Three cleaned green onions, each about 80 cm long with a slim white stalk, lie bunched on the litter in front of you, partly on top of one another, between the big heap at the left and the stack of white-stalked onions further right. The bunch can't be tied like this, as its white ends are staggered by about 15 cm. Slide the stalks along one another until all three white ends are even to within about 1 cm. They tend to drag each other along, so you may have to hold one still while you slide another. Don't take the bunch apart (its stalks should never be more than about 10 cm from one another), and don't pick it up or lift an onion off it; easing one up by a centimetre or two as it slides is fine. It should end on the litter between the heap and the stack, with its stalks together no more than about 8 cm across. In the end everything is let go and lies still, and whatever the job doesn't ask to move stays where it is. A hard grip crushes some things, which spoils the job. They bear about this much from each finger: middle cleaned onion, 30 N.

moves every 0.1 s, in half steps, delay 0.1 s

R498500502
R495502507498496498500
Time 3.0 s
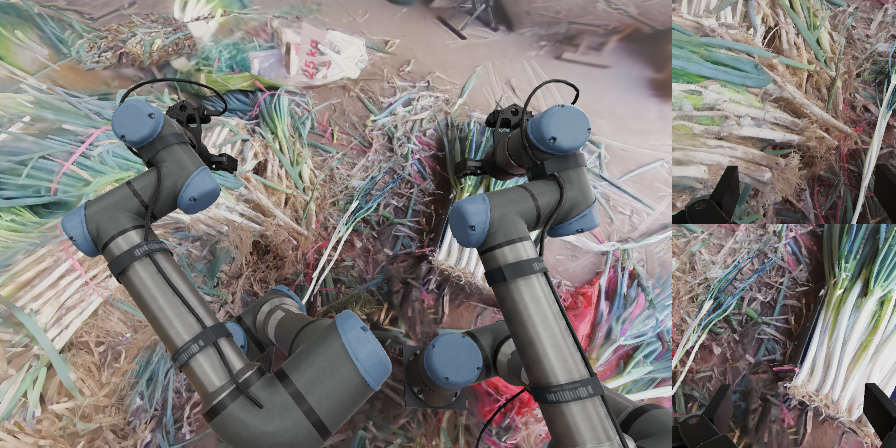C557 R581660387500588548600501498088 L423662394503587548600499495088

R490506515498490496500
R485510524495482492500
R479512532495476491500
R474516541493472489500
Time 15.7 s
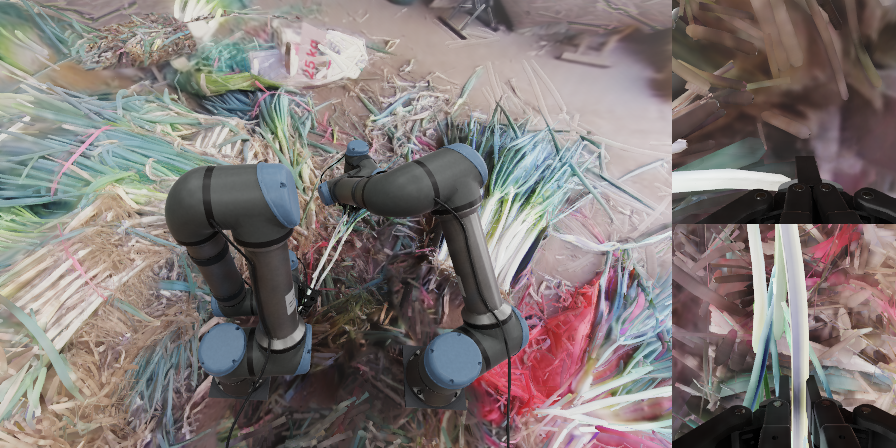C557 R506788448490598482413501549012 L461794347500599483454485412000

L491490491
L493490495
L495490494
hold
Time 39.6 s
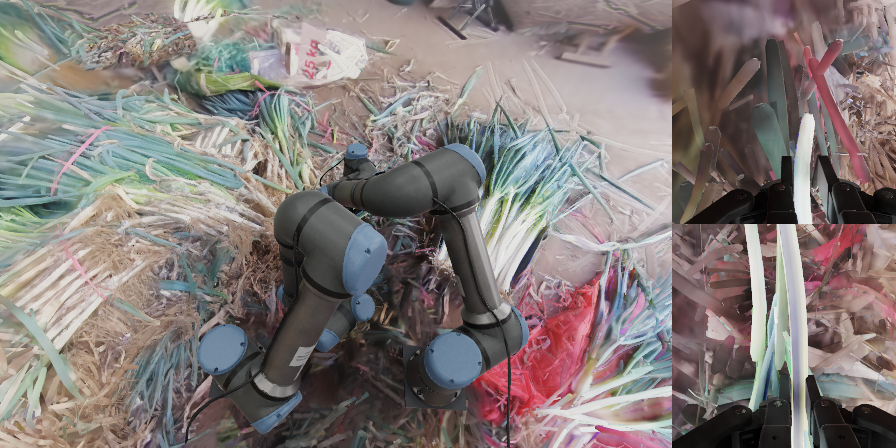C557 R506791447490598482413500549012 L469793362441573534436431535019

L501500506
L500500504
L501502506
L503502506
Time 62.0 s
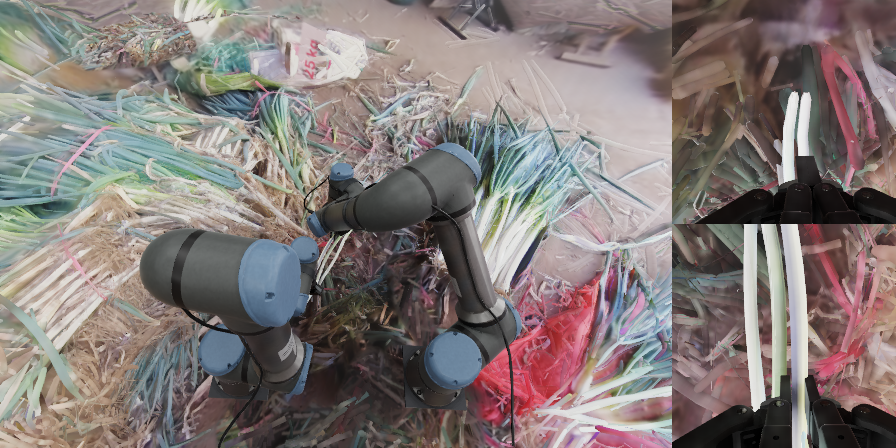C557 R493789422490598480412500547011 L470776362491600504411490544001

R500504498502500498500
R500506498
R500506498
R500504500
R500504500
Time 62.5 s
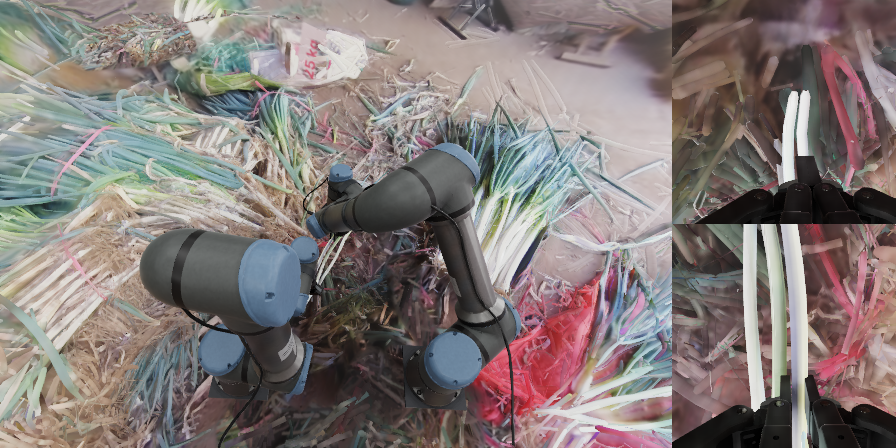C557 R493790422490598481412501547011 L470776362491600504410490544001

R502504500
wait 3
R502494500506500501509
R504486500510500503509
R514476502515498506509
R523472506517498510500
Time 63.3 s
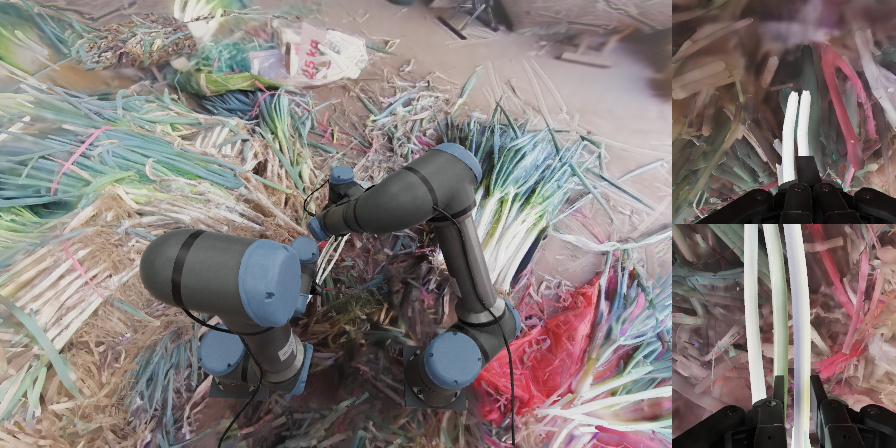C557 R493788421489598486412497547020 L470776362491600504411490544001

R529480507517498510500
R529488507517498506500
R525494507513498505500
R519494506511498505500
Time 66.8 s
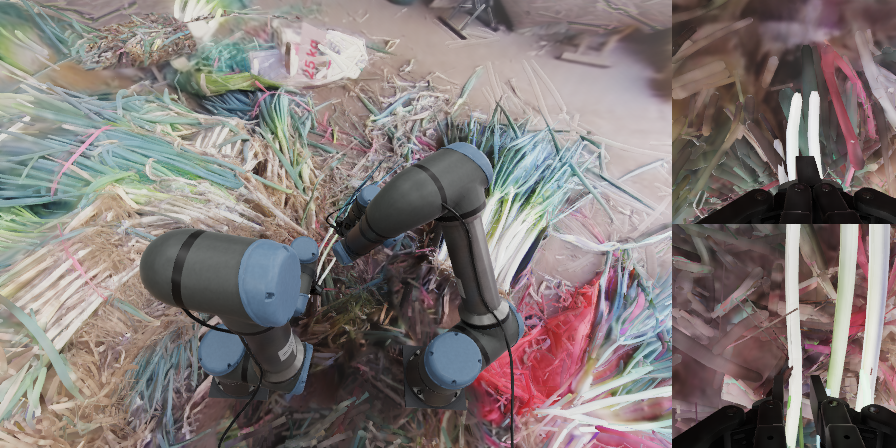C557 R504791424476596511412473540020 L470776362491600504410490544001

R498504504
R498504504
R498504502
R498504502
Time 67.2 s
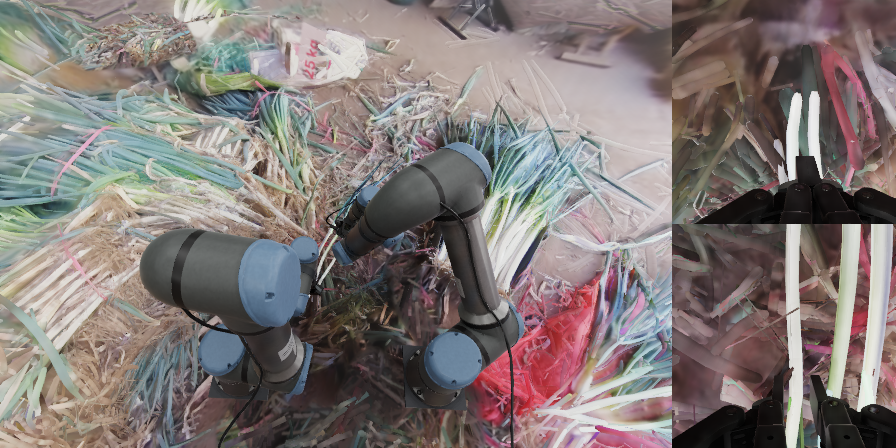C557 R504792424476596511412473540020 L470776362491600504410490544001

R498504502
R498504502
R496504504
R496504502
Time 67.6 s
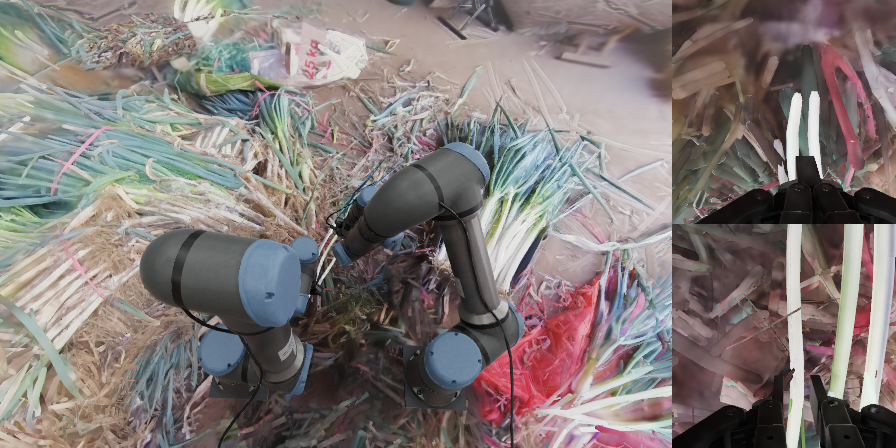C557 R504793424476596511412473540020 L470776362491600504410490544001

R496504502
R498504502
R498506502
R496504502
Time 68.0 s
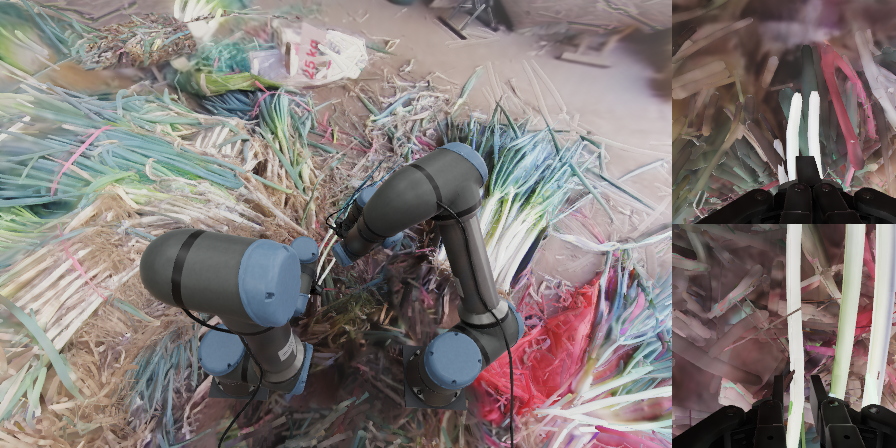C557 R504794425476596511412473540020 L470776362491600504410490544001

R496504502
R496502502
R496504502
R496504502
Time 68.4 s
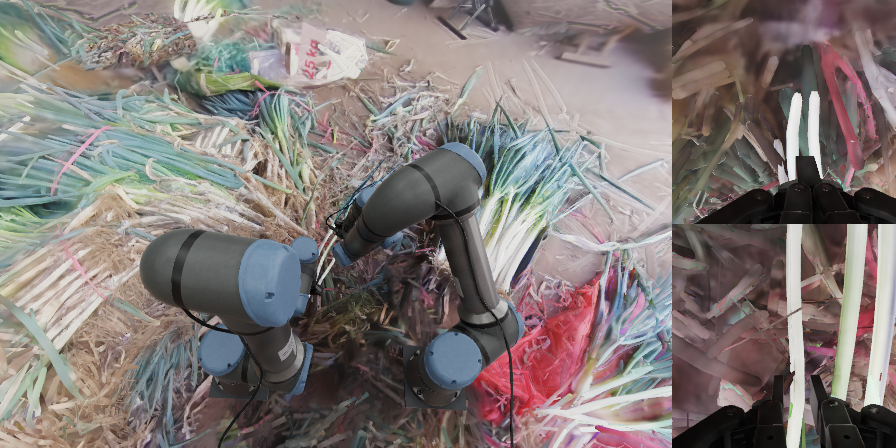C557 R504794425476596511412473540020 L470776362491600504410490544001

R496504500
R496504502
R496504502
R498506502
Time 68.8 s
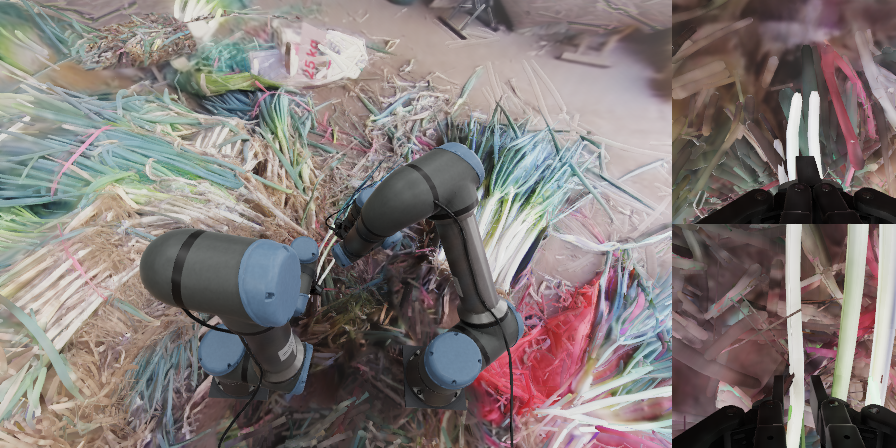C557 R504795425476596511412473540020 L470776362491600504410490544001

R498504502
R496504500
R496502502
R496504502
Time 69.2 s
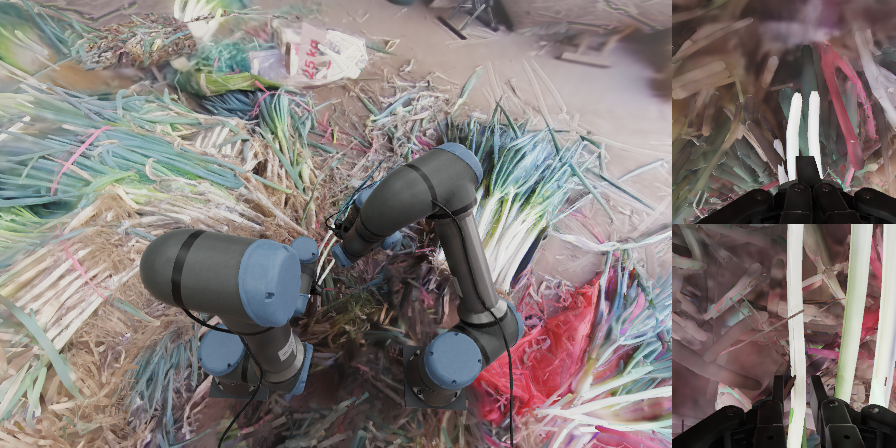C557 R503796425476596511412473540020 L470776362491600504410490544001

R496504502
R498504502
R496502502
R496504502
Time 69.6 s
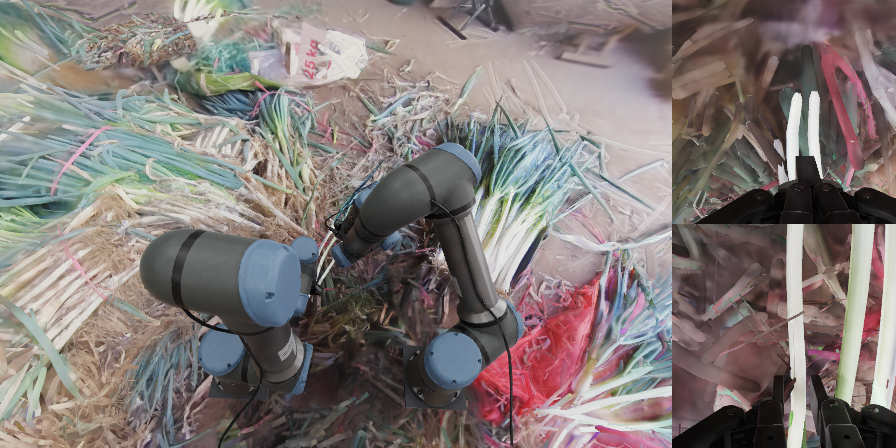C557 R503797425476596511412473540020 L470776362491600504410490544001

R496504502
R496504502
R496502502
R496504502
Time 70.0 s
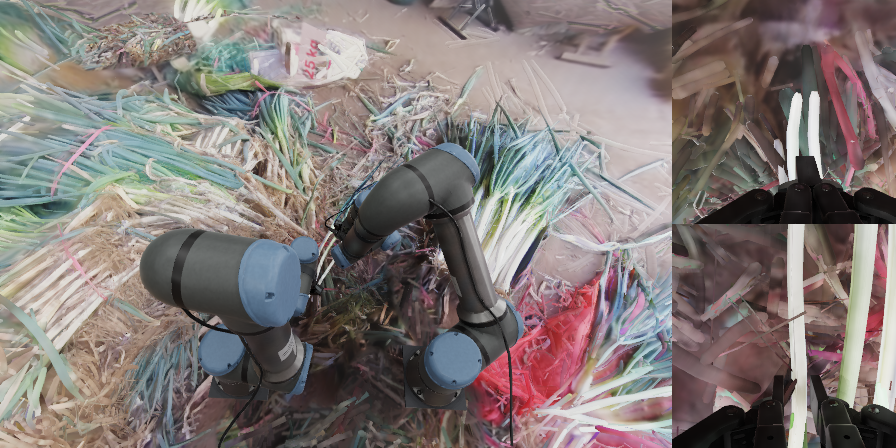C557 R503798425476596511412474540020 L470776362491600504410490544001

R496504502
R496502502
R496502500
R496502500
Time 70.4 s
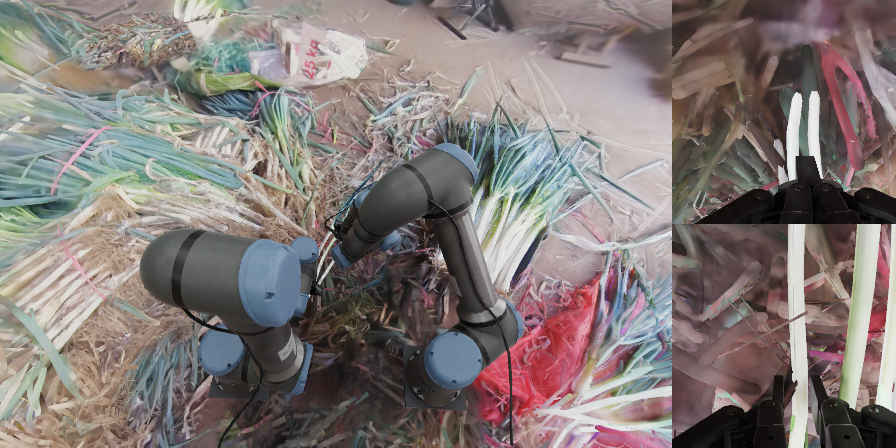C557 R503799425476596511412474540020 L470776362491600504410490544001

R496502500
hold
R496498502
hold
hold
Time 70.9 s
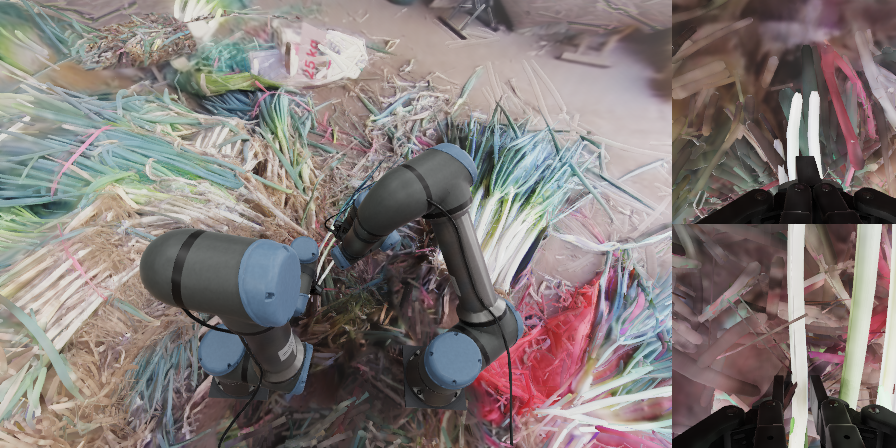C557 R503799425476596511412473540020 L470776362491600504410490544001

hold
hold
R498500500497500492500
R498502500492500485500
R498502500492500481500
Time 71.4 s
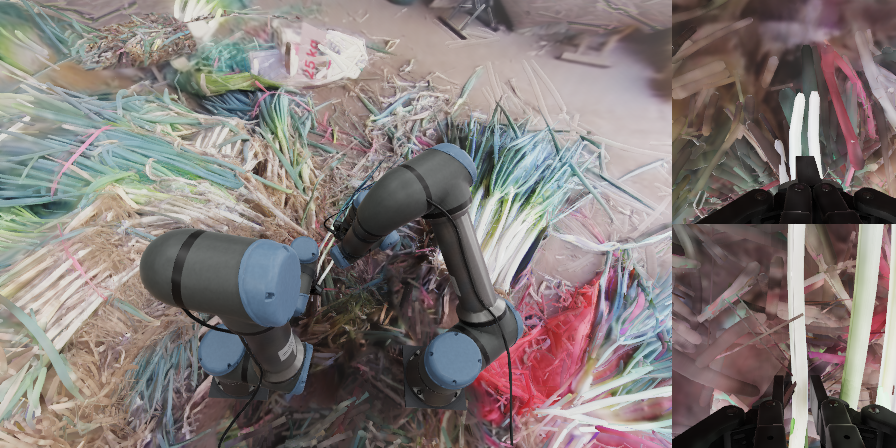C557 R502799425480598509411478540020 L470776362491600504410490544001

R498500502492500485500
R500500500500500500500
R500500500500500500500
hold
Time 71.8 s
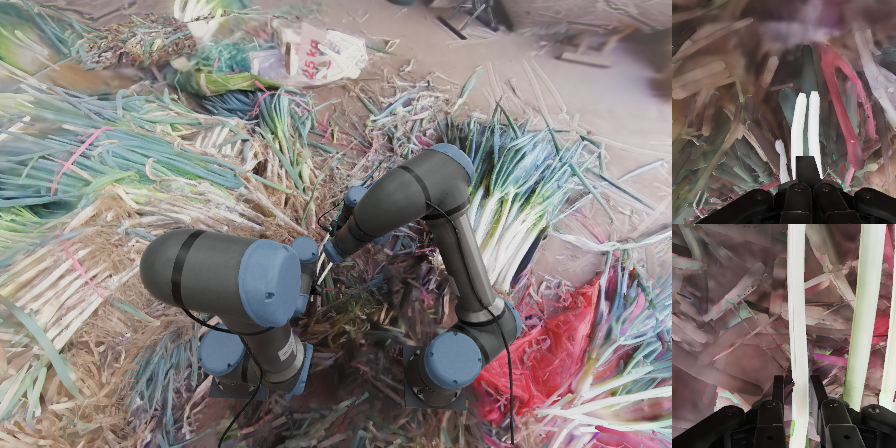C557 R502799425483598507410482541020 L470776362491600504410490544001

hold
hold
hold
R500498500500500500481
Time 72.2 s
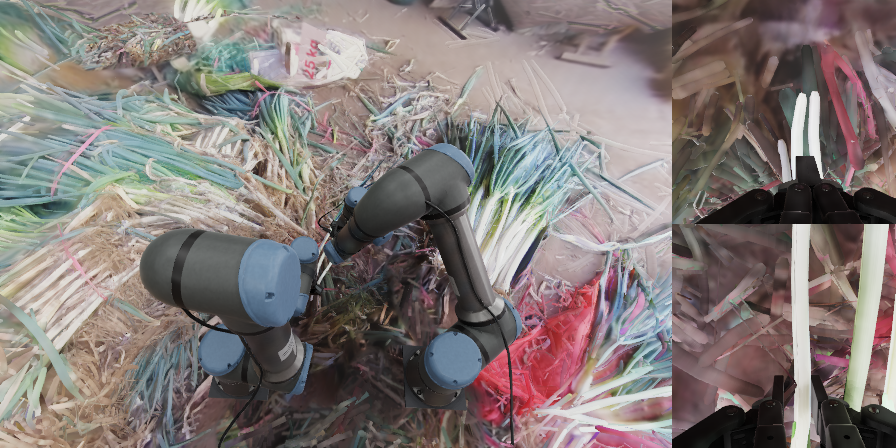C557 R502800425485599506410484541020 L470776362491600504410490544001

R500498500500500500481
R500500500500500500481
R500500500500500500488
R500500500500500500488
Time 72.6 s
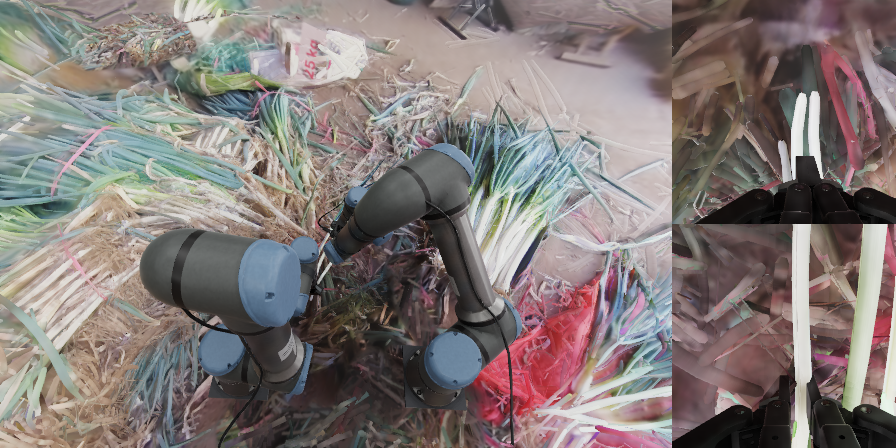C557 R502800425485599506410484541012 L470776362491600504410490544001

R500500500500500500488
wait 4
R500498500502500504490
R500496498503500508490
R502498498503500508490
R500498498
R500500496502500502490
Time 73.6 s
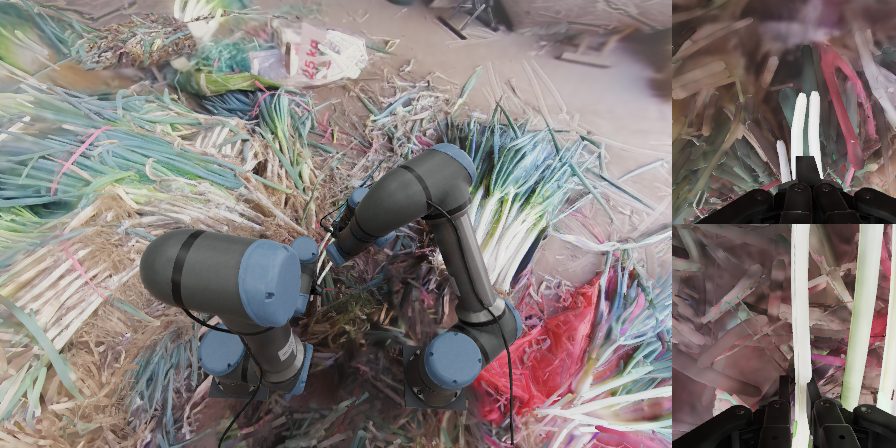C557 R502799425482598508411480540012 L470776362491600504410490544001

R499500494502500504490
R497500494
R497500494502500504490
R500502496
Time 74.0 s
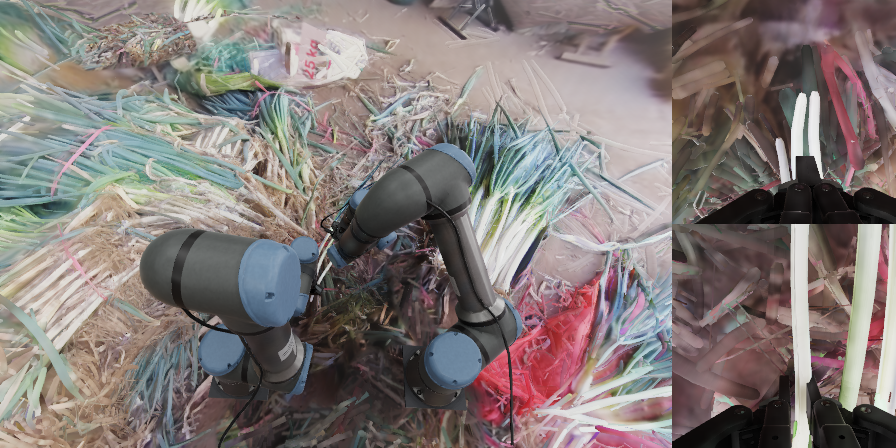C557 R502799424480597510411477540012 L470776362491600504410490544001

R499502494
R497502494
R497502494
R497500494500498500490
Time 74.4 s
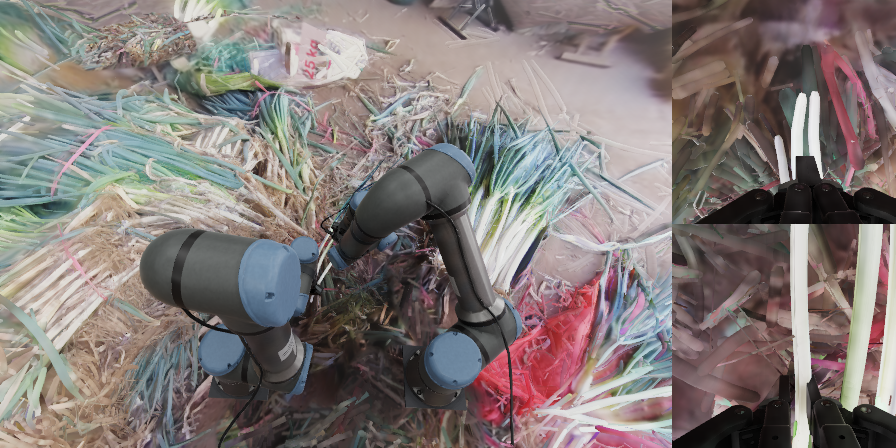C557 R502799424479597510411477540012 L470776362491600504410490544001

R497500494
R497500494
R495500494
R498500496
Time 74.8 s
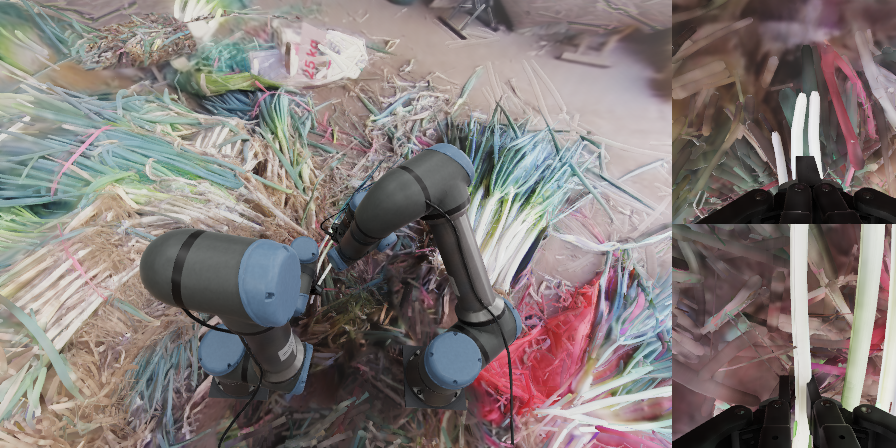C557 R501799423479597510411477539012 L470776362491600504410490544001

R498498496
R498498496
R497498494
R497500494
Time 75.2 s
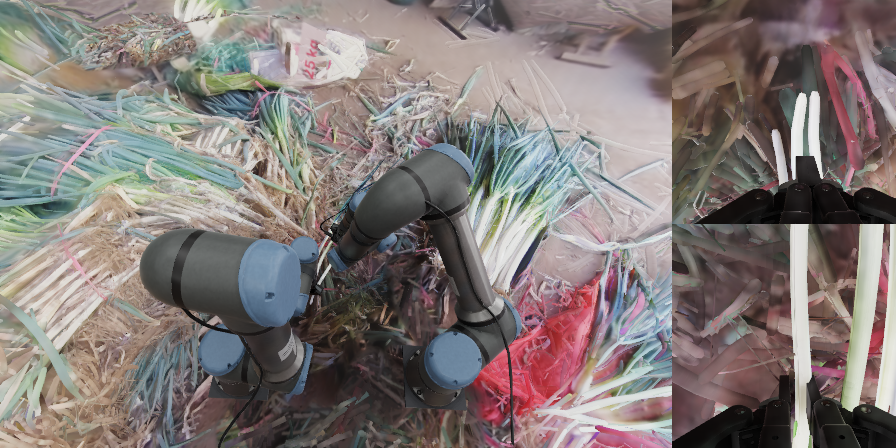C557 R501799422479597510411477539012 L470776362491600504410490544001

R497500494
R496500496
R495500494
R495500494
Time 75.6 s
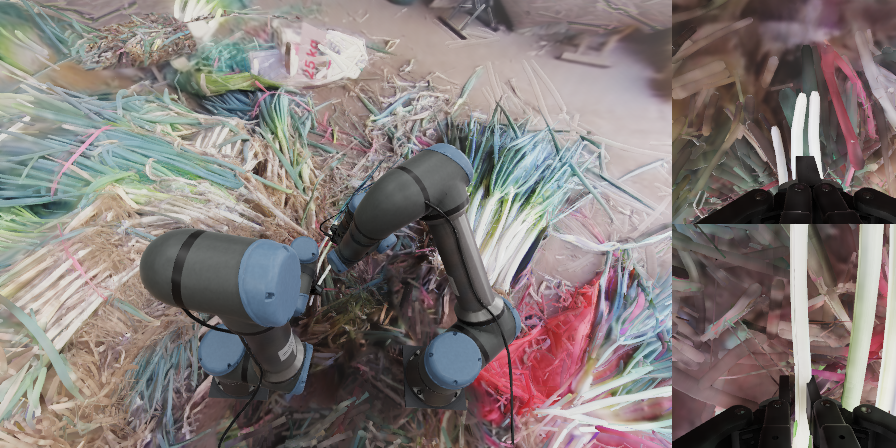C557 R500799421479597510411477539012 L470776362491600504410490544001

R497500492
R497500494
R497500492
R495500492
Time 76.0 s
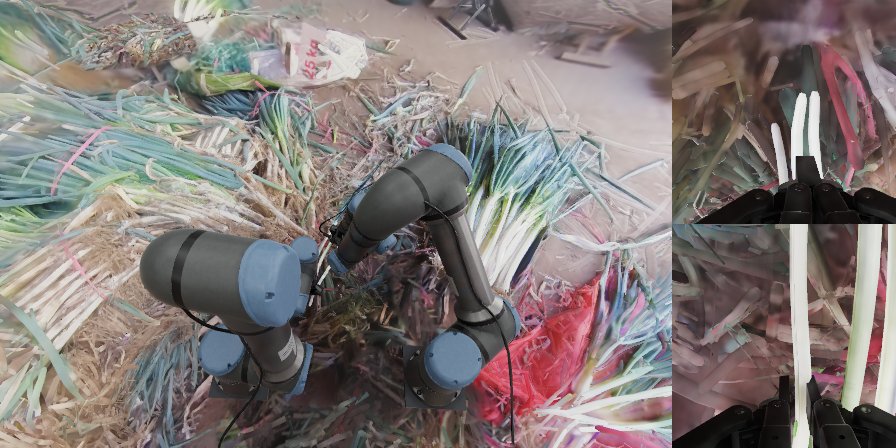C557 R500799420479597510411477539012 L470776362491600504410490544001

R495500492
R495500492
R495502492
R497502490
